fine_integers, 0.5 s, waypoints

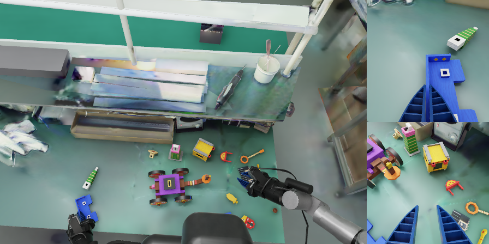R 373 -222 200, 46 58 -67, 78 -62 0, 28. L 187 541 35, 75 43 -50, 50 -87 0, 5. Camera 57 56 1356, 45 1 -89, 6 -100 2
37253,-22193,19993,-23294,-11207,-10399,2816,18704,54086,3534,-24314,-6507,-13996,503

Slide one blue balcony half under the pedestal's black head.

37247,-22189,19984,-23305,-11227,-10387,2901,25127,48368,10230,-25775,-3554,-14886,0
